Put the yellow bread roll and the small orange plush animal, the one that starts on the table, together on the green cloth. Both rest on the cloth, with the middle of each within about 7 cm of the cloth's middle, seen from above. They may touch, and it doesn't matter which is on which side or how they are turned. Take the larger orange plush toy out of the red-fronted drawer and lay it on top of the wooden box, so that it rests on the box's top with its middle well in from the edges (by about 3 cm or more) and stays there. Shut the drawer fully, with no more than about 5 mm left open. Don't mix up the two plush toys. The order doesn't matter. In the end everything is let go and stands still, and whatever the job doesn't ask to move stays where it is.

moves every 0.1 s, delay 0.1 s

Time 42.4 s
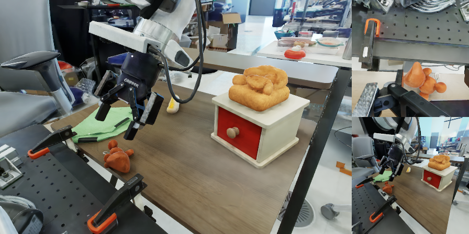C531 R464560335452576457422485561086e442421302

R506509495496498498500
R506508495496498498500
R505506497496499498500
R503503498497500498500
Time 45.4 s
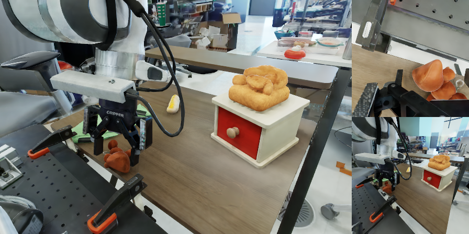C531 R464577331484594471407495537086e436416299

R501510502503499499460
R502508502503499499460
R502507502503499499460
R501507502502499499460
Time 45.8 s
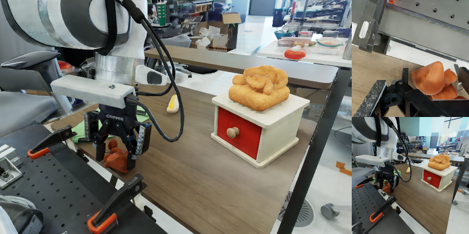C531 R464579331484594471407495536063e437417299

R500506501502499500460
R500505500501499500460
R499503500501500500460
R499503500501500500460
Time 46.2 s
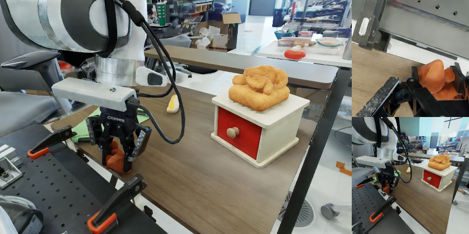C531 R465579331485595472407495536049e438417300

R499503500501500500460
R499503500501500500460
R499503500
R499503500
R499503500
R499503500
R499497500
R499492501
R500482502
R500473503
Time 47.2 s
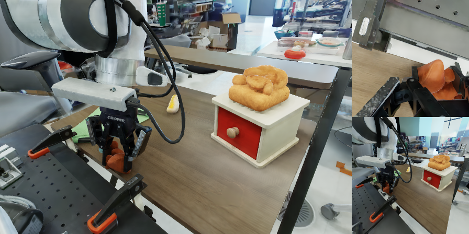C531 R465579331485595472407495536049e437417299

R499469503
R497467501
R494473498
R493479497499500503490
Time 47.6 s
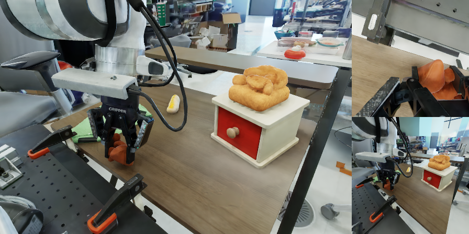C531 R467574333487596473406497535049e435415298

R492485496499501503490
R492488496499501504490
R493489497499501504490
R493489497499501503490
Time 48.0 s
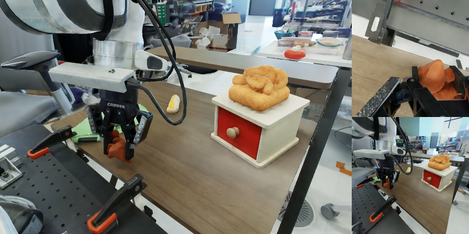C531 R466573332486595473406497535049e433413296

R496490499
R498492499
R498496499
R499499499
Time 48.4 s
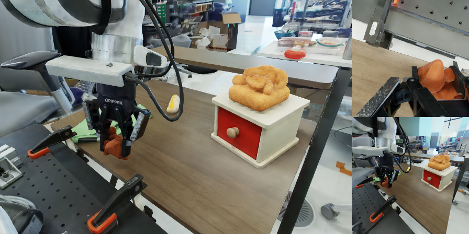C531 R465570332485595473407495535049e432412295

hold
R500502500
hold
R501502501
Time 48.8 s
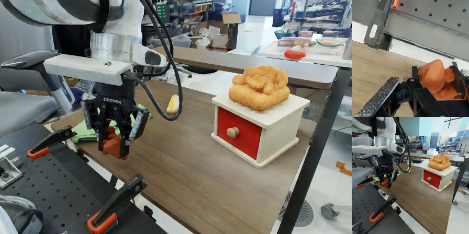C531 R464570332485595472407495535048e432412295

R501502501
R501502501
R501502501
R501502501
R501502501
R496501509
R492500517500499500490
R485499530500498500490
R480497539500497500490
R477497545
R476497546498498500490
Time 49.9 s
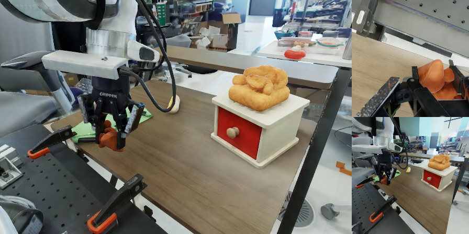C531 R461569339485595474405494532048e431412297

R477498546498498500490
R477498545498498500490
R478499545498498500490
R478499545
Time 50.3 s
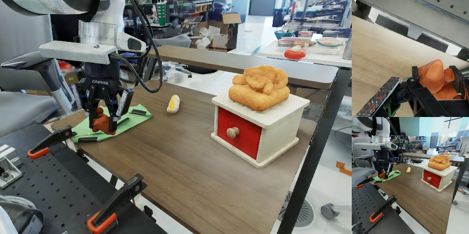C531 R452567353487595473404494527048e429413301

R477500545498499500490
R477501545
R478505543498499500490
R481509539
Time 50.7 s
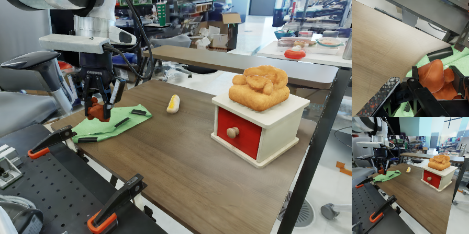C531 R446566365488595473403494524048e428416306

R485511531498499500490
R491517520
R496520511497501499490
R499522506497502499490
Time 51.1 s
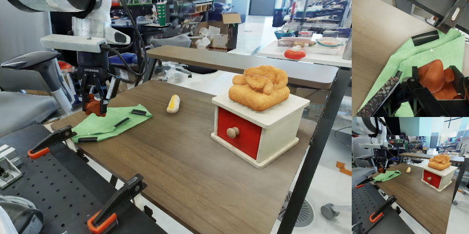C531 R441568372487595473403493522048e429418310

R501521505498502498490
R503517505498501497490
R504515504499501497490
R505515504499501496490
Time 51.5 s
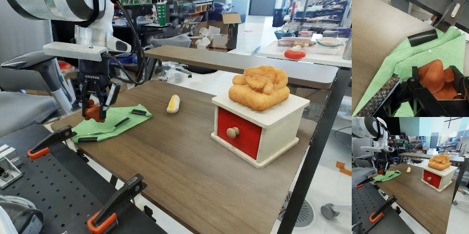C531 R440572372485595471403491523048e431421313

R505515503499500496490
R505516503500500496490
R505515504500500495490
R505512505500500495490
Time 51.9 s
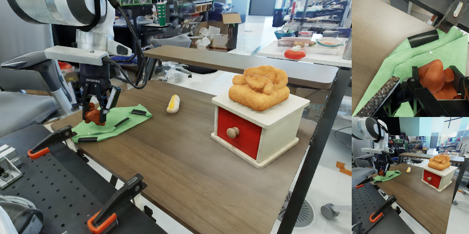C531 R440575371484594471403491523048e432423314

R505509505500500495490
R505507506500500496490
R506507505500500496490
R506507505500500496529
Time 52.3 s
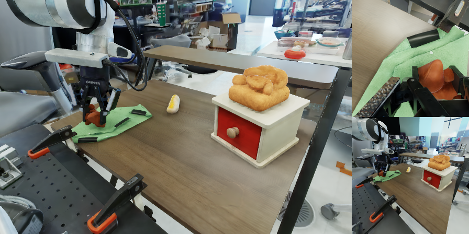C531 R440575371485594471403492523048e432423315

R504507504500500496529
R502505503500500497529
R501503502500500499521
R501501501500500500512
